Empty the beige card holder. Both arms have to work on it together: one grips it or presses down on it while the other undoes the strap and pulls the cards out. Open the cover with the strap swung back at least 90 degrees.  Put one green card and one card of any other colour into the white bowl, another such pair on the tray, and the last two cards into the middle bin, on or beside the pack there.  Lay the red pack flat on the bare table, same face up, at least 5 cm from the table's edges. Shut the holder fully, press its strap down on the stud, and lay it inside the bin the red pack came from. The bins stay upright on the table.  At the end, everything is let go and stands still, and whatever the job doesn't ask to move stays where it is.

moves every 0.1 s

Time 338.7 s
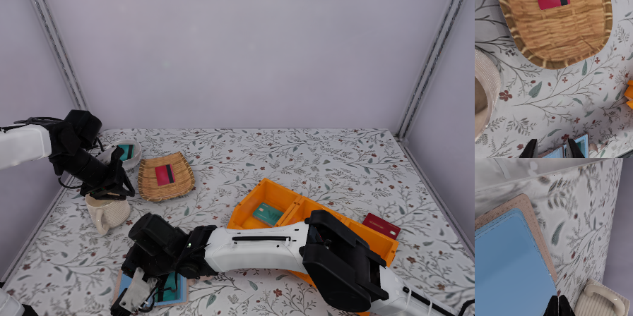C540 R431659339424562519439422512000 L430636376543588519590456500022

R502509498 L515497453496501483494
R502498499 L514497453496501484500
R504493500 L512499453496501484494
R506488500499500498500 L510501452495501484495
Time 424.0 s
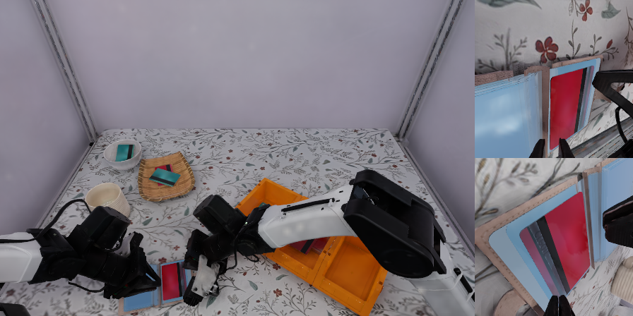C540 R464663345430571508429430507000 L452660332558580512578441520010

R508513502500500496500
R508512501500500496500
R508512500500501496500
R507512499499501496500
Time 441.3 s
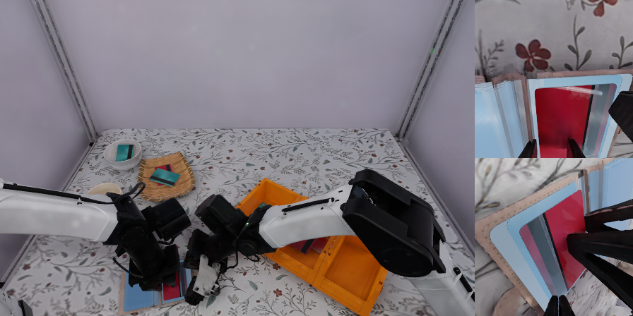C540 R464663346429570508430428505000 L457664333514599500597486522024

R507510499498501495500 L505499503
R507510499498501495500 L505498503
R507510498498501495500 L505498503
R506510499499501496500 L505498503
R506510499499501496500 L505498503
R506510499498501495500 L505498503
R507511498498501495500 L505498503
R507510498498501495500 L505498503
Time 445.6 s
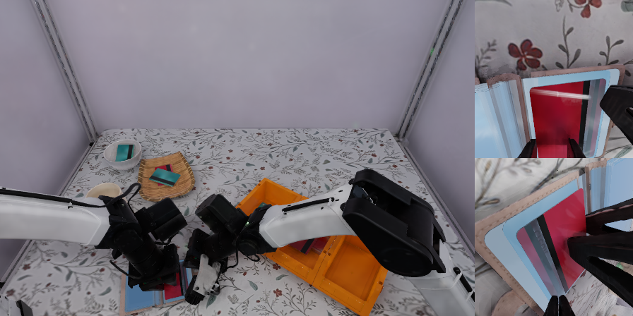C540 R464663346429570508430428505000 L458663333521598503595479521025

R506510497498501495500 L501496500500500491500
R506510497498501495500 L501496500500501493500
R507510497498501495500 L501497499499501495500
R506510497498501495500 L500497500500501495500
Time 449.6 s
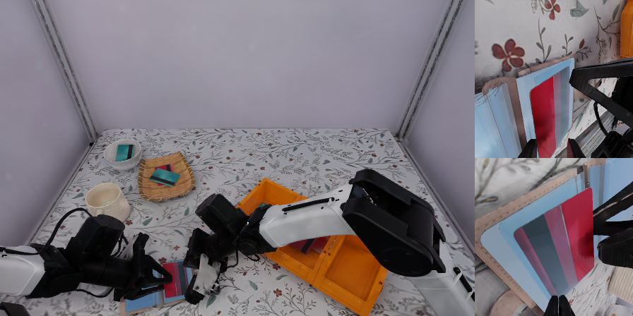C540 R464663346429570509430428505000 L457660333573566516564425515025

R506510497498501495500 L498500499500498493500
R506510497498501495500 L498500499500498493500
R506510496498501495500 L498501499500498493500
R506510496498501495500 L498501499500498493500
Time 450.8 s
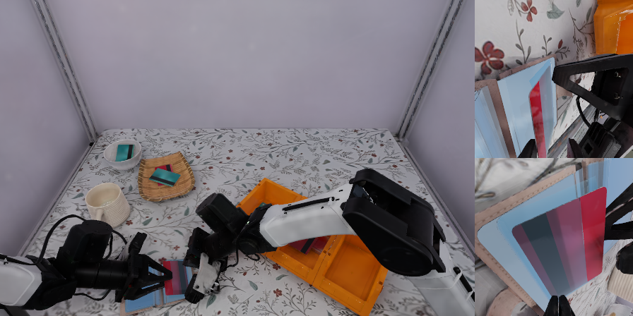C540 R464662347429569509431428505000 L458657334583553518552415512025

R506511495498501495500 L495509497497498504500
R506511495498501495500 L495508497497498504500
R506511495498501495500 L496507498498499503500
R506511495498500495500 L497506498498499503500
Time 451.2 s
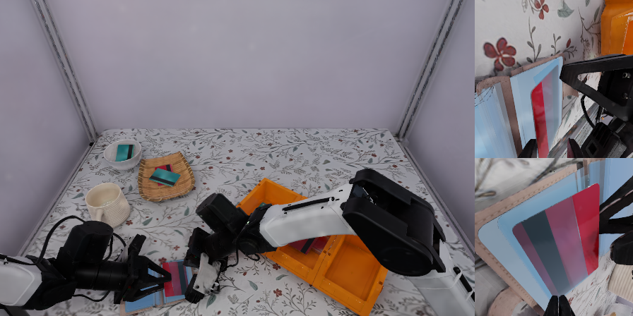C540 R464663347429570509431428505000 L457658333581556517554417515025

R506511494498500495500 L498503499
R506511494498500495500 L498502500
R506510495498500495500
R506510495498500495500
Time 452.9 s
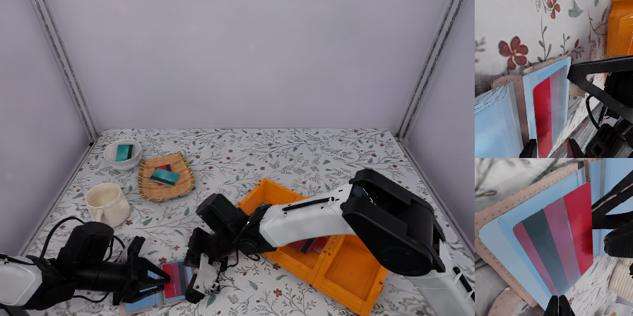C540 R464663347429570509431428505000 L457660333580557517555418516025

R506510495498500495500 L504502502
R506510495498500495500 L503501501
R506510494498500495500 L502500501
R505510494498500495500
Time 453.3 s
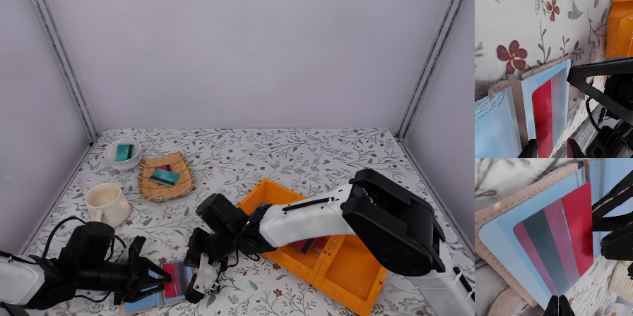C540 R464663347429570509430428505000 L457660333580557518555418516025

R506510495498500495500
R506510494498500495500
R505510494498500495500
R505510494498500495500
R506510495498500495500
R506510495498500495500
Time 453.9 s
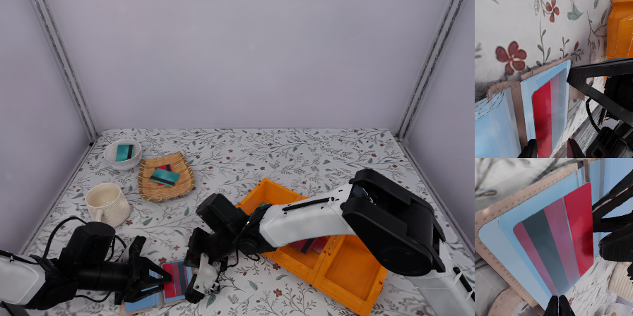C540 R464663347429570509430428505000 L457660334580557518555418516025

R506510494498500495500
R506510494498500495500 L499500499501500498495
R506510494498500495500 L498500499501500497495
R505510494498500495500 L497499499501500496494
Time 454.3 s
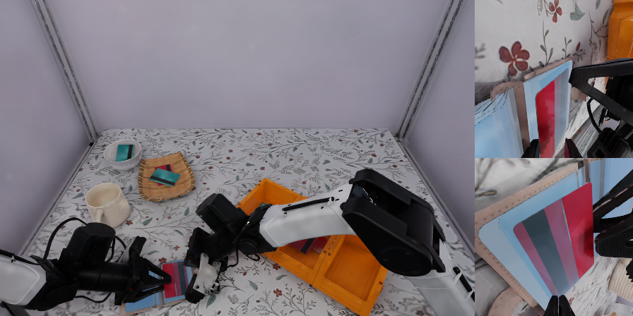C540 R464663347429570509430428505000 L457661334580557518555418516020

R506510494498500495500 L497498498502501496494
R506510494498500495500 L498498497501501496494
R505510494498500495500 L498497498501501496495
R505510494498500495500 L499497498500502497495
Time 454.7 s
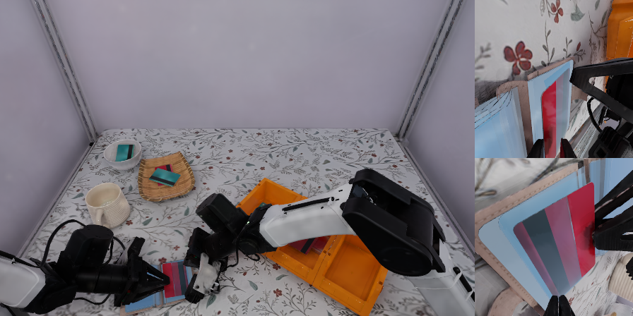C540 R464663347429570509430428505000 L457661333581556519554417515012

R506510494498500495500 L499497498500502497495
R506510494498500495500 L500497498500502497495
R505510494498500495500 L500497497500502497495
R506510494498500495500 L501497498501502498495
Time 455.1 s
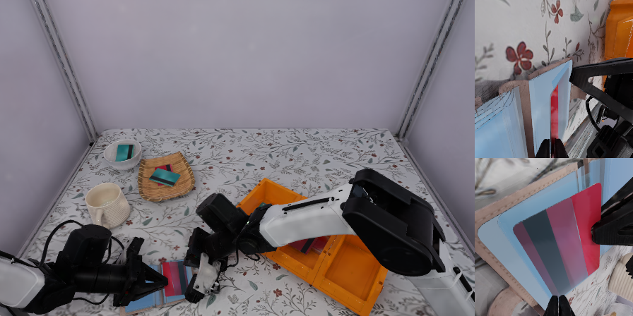C540 R464663347429570509431428505000 L456660333582554519552416516003

R506510494498500495500 L501498498
R506510494498500495500 L501499498
R506510494498500495500 L500499498
R506510494498500495500
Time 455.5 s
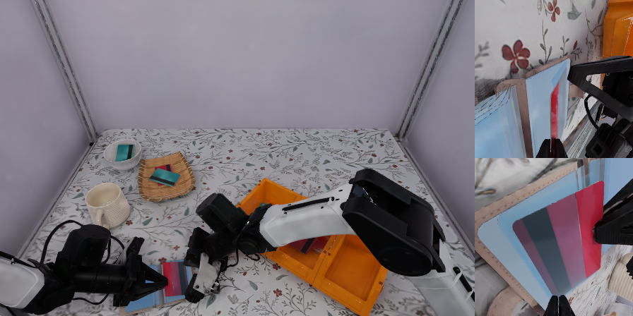C540 R464663347429570509431428505000 L456660333582554519552416515002

R506510494498500495500 L500500499500501500507
R505510494498500495500
R506510494498500495500
R506510494498500495500
R506510494498500495500
R506510494498500495500
R506510494498500495500
R506510494498500495500
R505510494498500495500
R506510494498500495500
R506510494498500495500 L497499498499500502500
R506510494498500495500 L493498497499500503500
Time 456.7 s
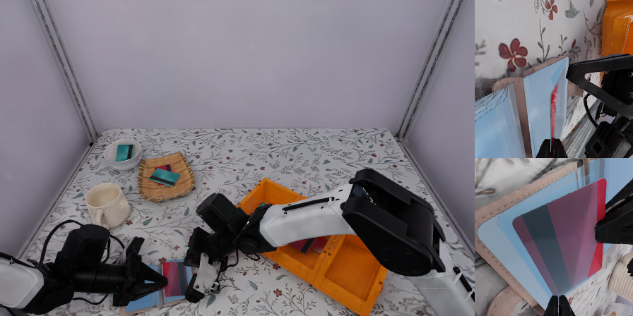C540 R464663347429570510431428505000 L456659333583553518551415514002

R506510494498500495500 L490497497498499505500
R506510493498500495500 L488499497497499506500
R506511493498500495500 L487502496496499507500
R505510493498500495500 L485504496495498508500
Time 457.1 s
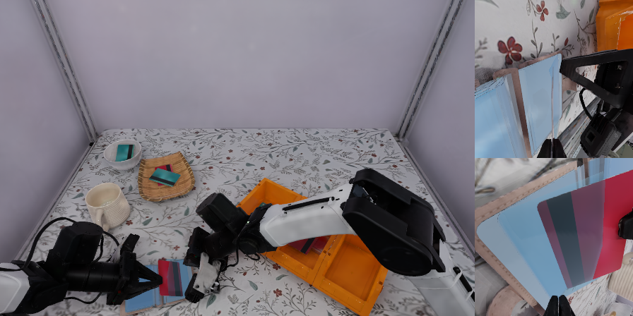C540 R464663347429570510431428505000 L454657332582554519553416512000

R506510493498500495500 L483504495495498507500
R505510493498500495500 L482503495495498505500
R505510493498500495500 L480502495496498502500
R505510493497500495500 L479501494496499499500
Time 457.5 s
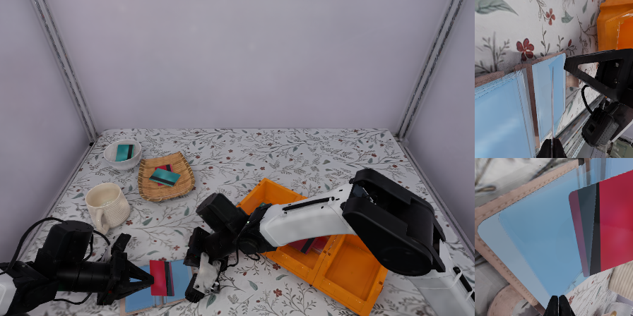C540 R464663347429570510430428505000 L449655332581555520553416512000

R505510493497500496500 L480500492496499498500
R505510493497500496500 L482502489495500499500
R505510493498499496500 L485505486494502500500
R505510493498499496500 L487509485492502501500
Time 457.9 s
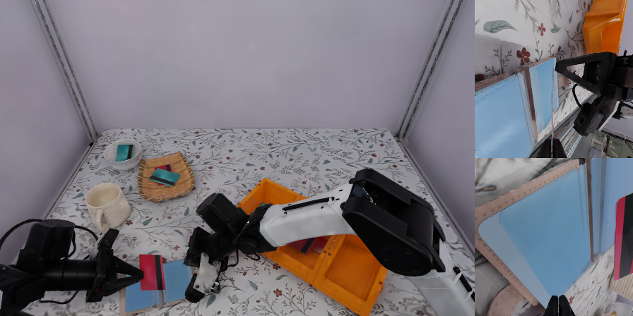C540 R464663347429570510430428505000 L444651332584550523549413509001

R505510493497499496500 L488509486491501502500
R505509493497500496500 L490505488493501502500
R505509493497500496500 L490502490494500502500
R505509493497500496500 L490500493494500502500
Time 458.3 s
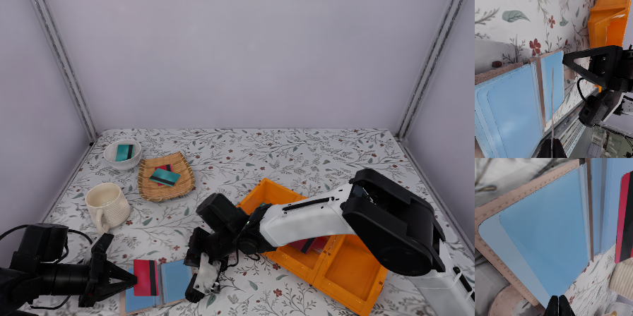C540 R464663347429570510430428505000 L442652330584550522549414510001

R505509493498499496500 L492501494494499502500
R505509493498499496500 L495502494494500502500
R505509493498499496500 L498504494494500502500
R505509493497500496500 L498503496494499501500
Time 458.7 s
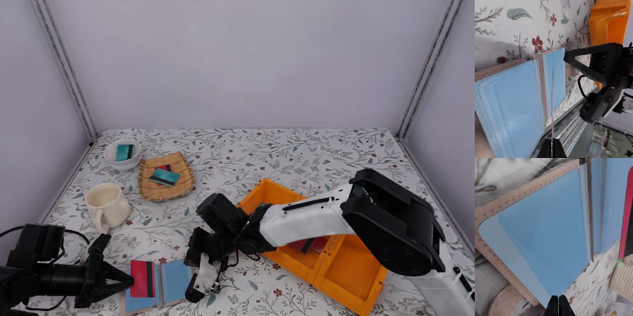C540 R464663347429570510430428505000 L441652329584551521550414509001

R505510493497500496500 L498502498494498501500
R505510493497500496500 L498502498494498501500
R505509493498499496500 L498502498495498501500
R505510493498499496500 L498502499496498501500
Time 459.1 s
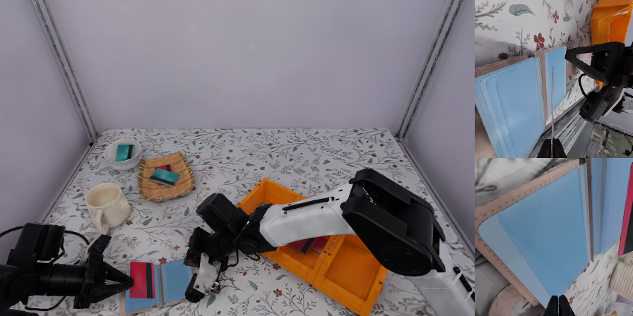C540 R464663347429570510430428505000 L440652329583552519550414512000

R505509493498499496500 L499502500497498501500
R505509493497500496500 L499502501
R505509493497500496500 L499501502
R505509493497500496500
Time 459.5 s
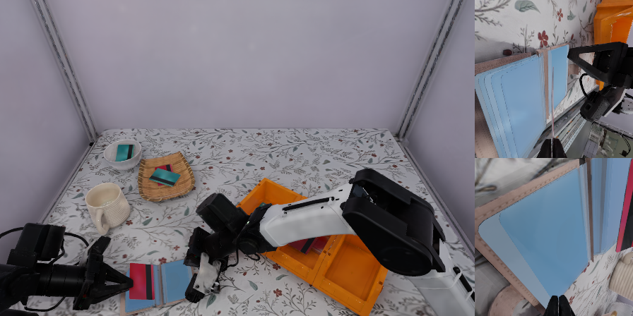C540 R464663347429570510430428505000 L440652328583552519550415515001

R505510493498499496500
R505510493498499496500
R505509493498499496500
R506502494497499496500 L500492500502504494500
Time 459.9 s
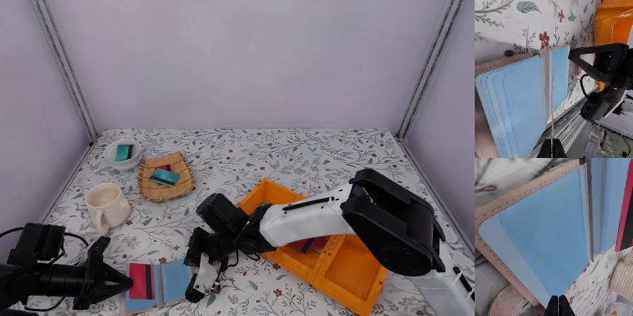C540 R464663347429570510430428505000 L440652329583553519550415515001

R506495494498498497500 L501483499503507488500
R507488495498497498500 L502477498503511482500
R507481496498496498500 L505473493505515477500
R506475495498497501500 L506471490506518474500
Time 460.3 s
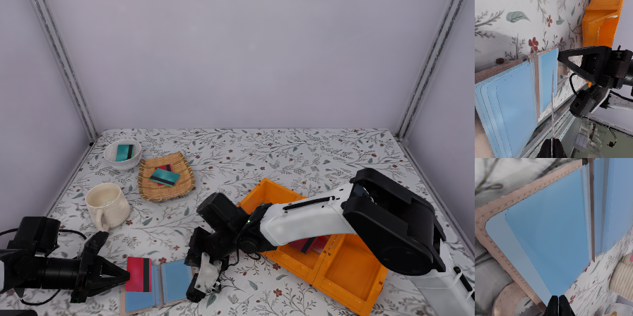C540 R465663347430571509429430505000 L439649331589543515541410515001

R504469494498497505500 L506470488508518473500
R494460489499497514508 L506468488509517471500
R487454484500497522508 L505467488511516470500
R478448479501496529513 L505471488510510476500
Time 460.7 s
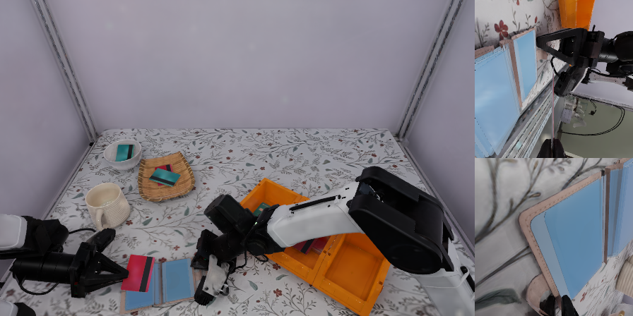C540 R469664346429570508431428506006 L439645330597525499525404510001

R470442476501495534508 L504473490509505482500
R465437474502494537512 L503477493507501486500
R466439475501493532508 L502480494506498491500
R463434470502492534505 L502484496502497493500
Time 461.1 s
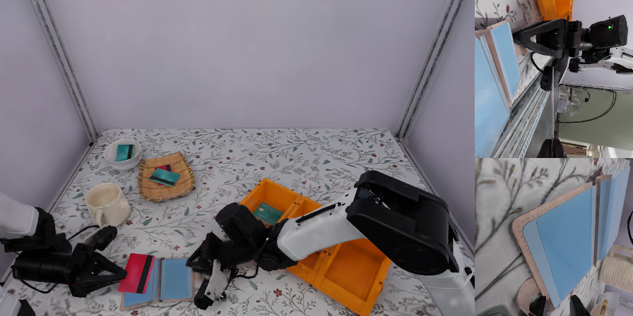C540 R467662344418556510444417507019 L439642328599516495516401501001

R466438473502492529500 L502487498500497494500
R470441480503493525500 L502489498499497495500
R471440485503494527507 L501491498498497496500
R471440485503495530507 L501494498498498497500
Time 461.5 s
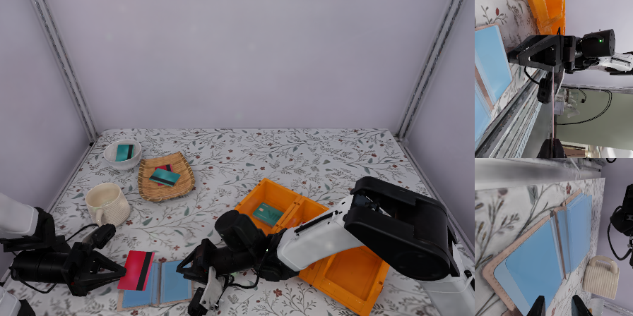C540 R463658339412546507454411505024 L440639328599512497512401500001

R472442482503495531505 L500497498498499498500
R475445483503494527500 L500499497
R475441482504494527508 L500501498
R476438485504494527508 L500502498
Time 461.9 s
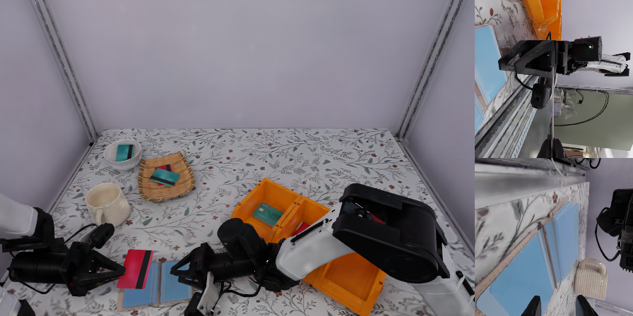C540 R460657337407537507464407505031 L440638328599510498511401501001

R478439485504495527505 L500503499
R480443483503495525500 L500503499
R481444482503495525500 L500502499
R481443483503495525500
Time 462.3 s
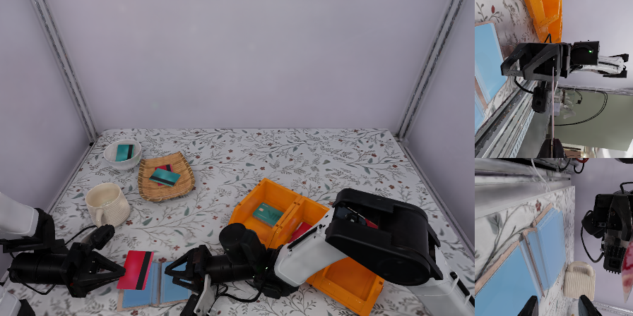C540 R458654335404528507472404504033 L440639328599510497510401502001

R482444485504495523500
R485446488504495520500
R487446490504496518500
R487447491503496517500
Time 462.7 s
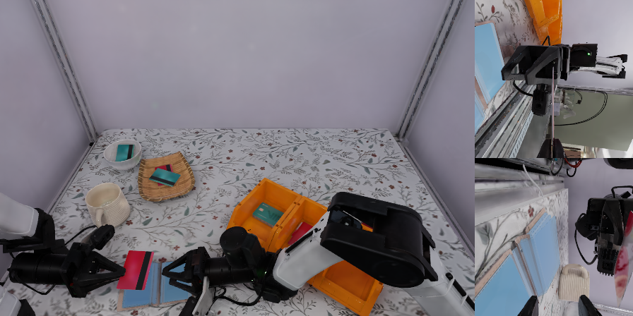C540 R457653334403524506476403504033 L440639328599510497510401503000

R487448490503496517500
R488449490503496517500
R488451491504496516500
R490455494504497514500
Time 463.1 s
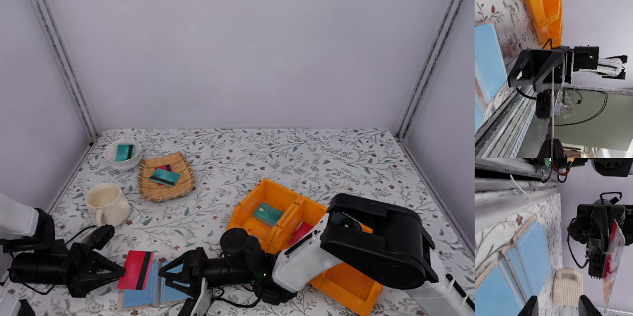C540 R455650331402519504482402503033 L440639328599510497510401503000

R492461498504498512500
R495468501503499509500
R497476502502500506500
R499487502501500503500
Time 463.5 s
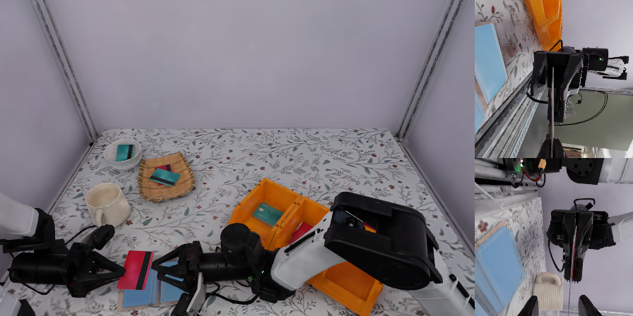C540 R453641331400509503491400500033 L440639328599510497510401502000

R500497502
R501505502
R501507502
R501507501
R501507501
R501507500
R501507500
R501507500
R501507500
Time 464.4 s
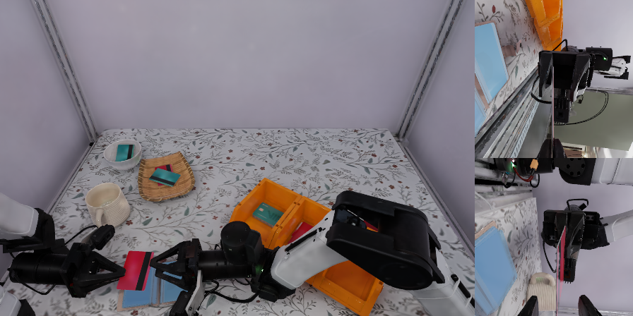C540 R453639331400508502492400500033 L440639328599511497511401502001

R501506500
R501506500
R501505500
R501504500
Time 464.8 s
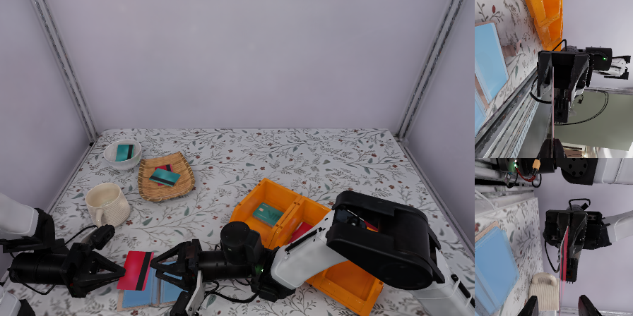C540 R453640331400509502491400500033 L440639328599511497511401502000

R501503500
R501503500
R493502500
R487500499
R485499500
R483500500501500500495
R485507499500500499495
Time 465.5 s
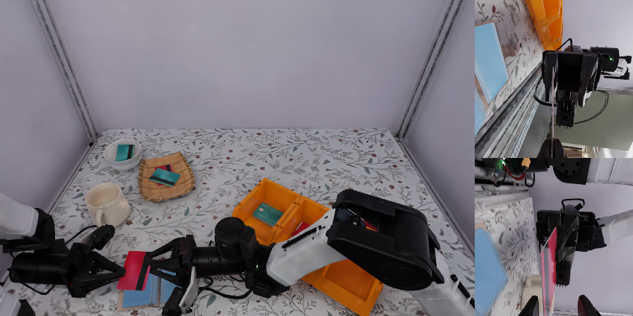C540 R450637331400507502493400500031 L440639328599511497511401502001

R486511499500501498495
R488511500
R488509501
R487508501
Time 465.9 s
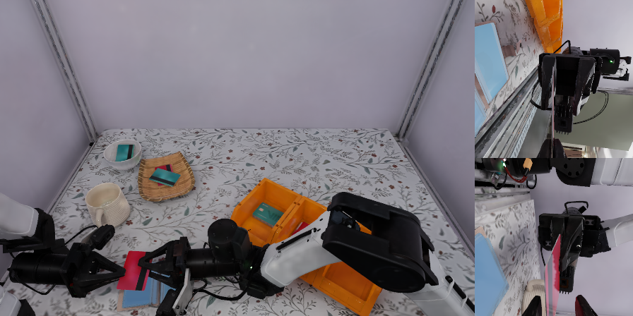C540 R447638331400508502492400500028 L440639328599511497511401502001

R487508502
R489509501
R492509501
R494508501
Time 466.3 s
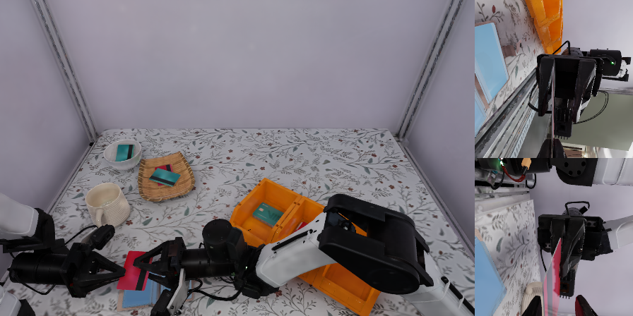C540 R445638331400508502492400500028 L440639328599511497511401502000

R495507501
R496507501
R496507501
R496506501
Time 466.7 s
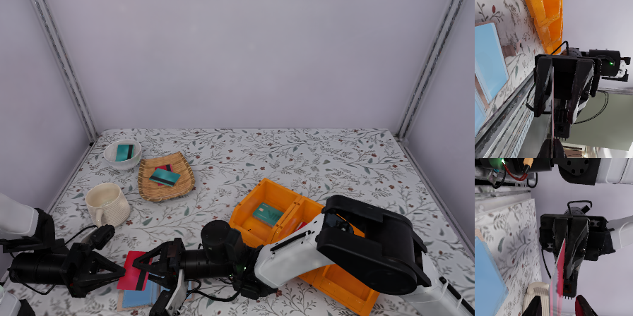C540 R444639331400509502491400500028 L440639328599511497511401502001

R498504501
hold
hold
hold
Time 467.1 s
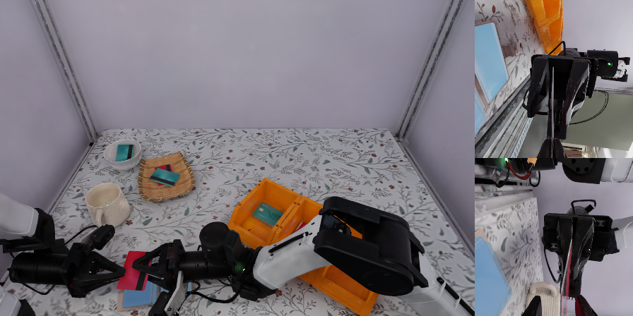C540 R444640331400509503491400500028 L440639328599511497511401502001

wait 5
R500497500500499500495
R500494500500499500495
R500495500500499500490
R500495500500499500490
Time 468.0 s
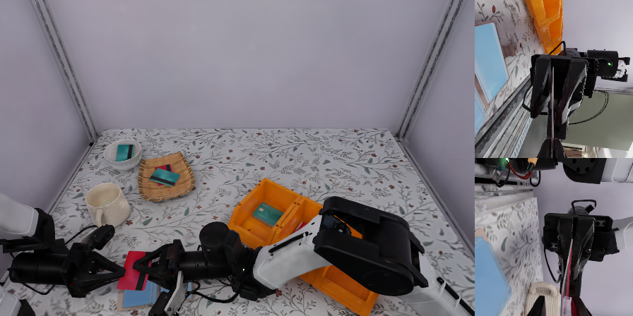C540 R444641331401510503490400500019 L440639328599511497511401502000

R500495500500499500490
R500494500500499500492
R500495500500499500493
R501496499499500500495
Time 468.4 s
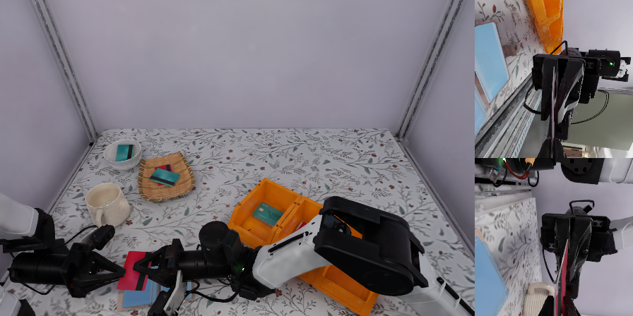C540 R443640331400509503491400499006 L440639328599511497511401502000

R501497499499500500495
R501498499499500499495
hold
R501502499
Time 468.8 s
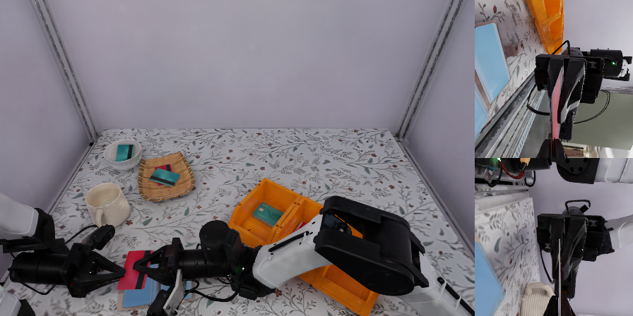C540 R443639331400508503492400500000 L440639328599511497511401501001

R501502499
R501502500
R501503500500500499505
R501503500
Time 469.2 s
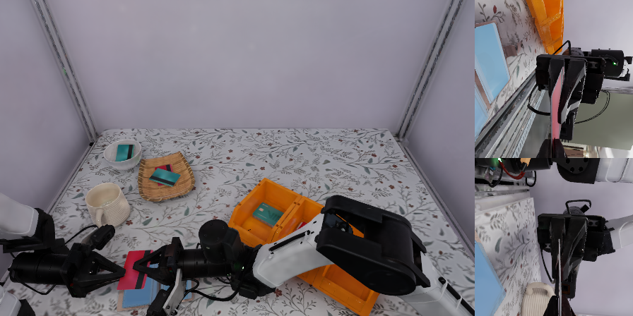C540 R443638331400509503491400500000 L440639328599511497511401501001

R501502500
R501503500
R501503500
R501502499
R501503499
R501502500
R501502500
R501502500
R501503499
R501503500
R501503500
R501503500
R501503499
R501503499
R500501500 L500500501499499500521
R500500501 L500500501500499500521
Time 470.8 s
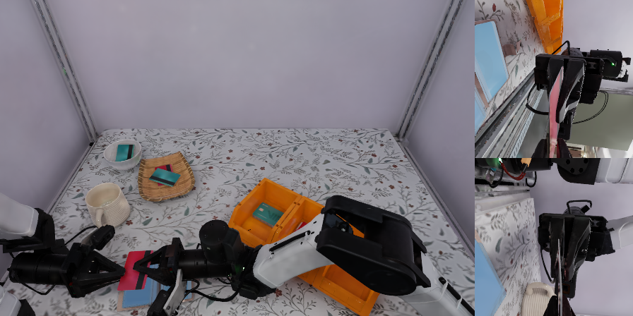C540 R444639331400509503491400500000 L440639327599511497511401503015

L500500501501499500514
R498494501 L500502501
R498494501 L493502499
R498494501 L485502498503500500500
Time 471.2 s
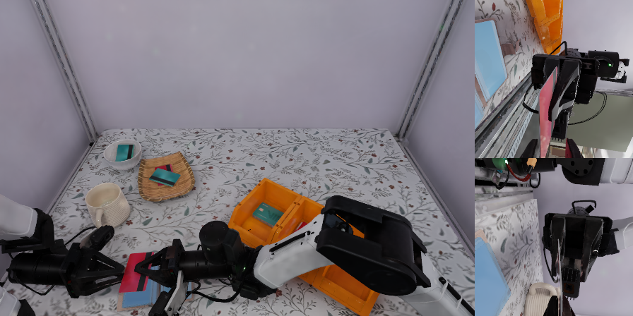C540 R444640331401510502490401500000 L439638328599510499510401505022

R512490505 L486502498
R526486508500500501500 L491502496504504502500
R526481508 L498502491506508503500
R529471515500503501500 L499503491505508504500
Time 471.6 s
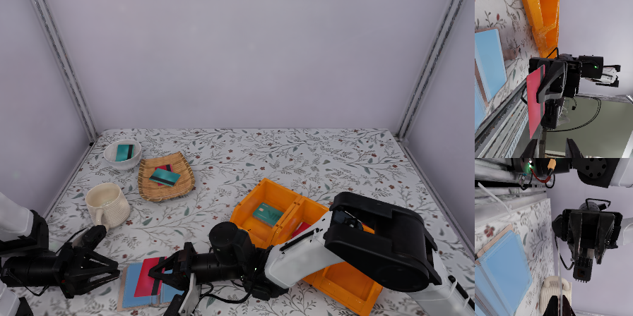C540 R451643331401517503483401502000 L436638329600507503507400506022

R531467519500505499500 L499504492504507504500
R532474515499505497500 L499505493504507504500
R535478517498506493500 L499508495502504509514
R537485519497508490500 L499510497500501514514
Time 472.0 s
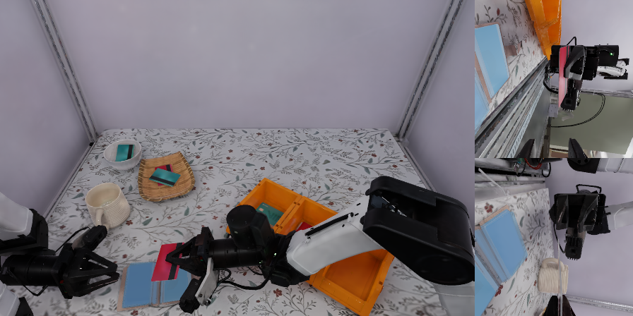C540 R461637335403523507477403505000 L436638328599511500511401503031

R537492518496508488500 L500510499500498516509
R539493519496509487500 L500514499496495517515
R540495520496509486500 L500518501491493517515
R539499519496509486500 L500519503490493515509
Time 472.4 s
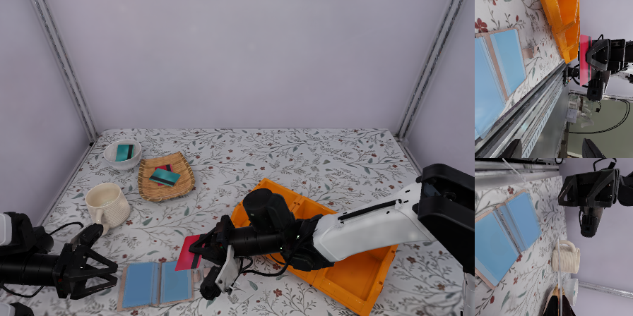C540 R473634339408536512465407512000 L436639327596528504528404499050

R541500520495510485500 L500518505491492516514
R543501520495510484500 L499518507491490517514
R540502518495510484500 L499517506492490516509
R543502518495510483500 L498517508492489516507
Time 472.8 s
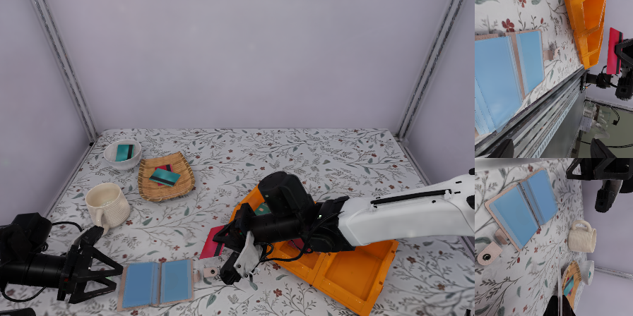C540 R486633344416550518453414520000 L436642326589544508544410503064

R544503518495510482500 L498518509492489516506
R541502518495509484500 L498518508492489516500
R541497520495509484500 L497518509494489517500
R540492521496509485500 L496518510496488517500
